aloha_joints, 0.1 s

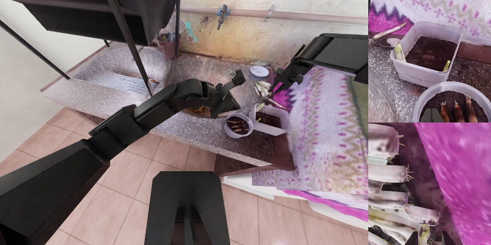R joints -83 49 100 -66 -115 -54 70, 610 -423 31, -9 8 -99, -65 -76 0, 18. L joints 41 -11 -56 102 53 -24 -47, 441 -158 115, -2 -93 -38, -100 2 0, 1. Torso joints 60. Base. Camera 217 26 398, 50 0 -87, 0 -100 0
[0.715, -0.195, -0.984, 1.775, 0.927, -0.412, -0.818, 0.01, -1.457, 0.861, 1.752, -1.146, -2.006, -0.937, 1.220, 0.18, 0.060, 0.000, 0.000, 0.000]

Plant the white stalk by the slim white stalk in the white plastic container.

[0.715, -0.195, -0.984, 1.775, 0.927, -0.412, -0.818, 0.01, -1.447, 0.855, 1.748, -1.138, -2.009, -0.933, 1.213, 0.19, 0.060, 0.000, 0.000, 0.000]
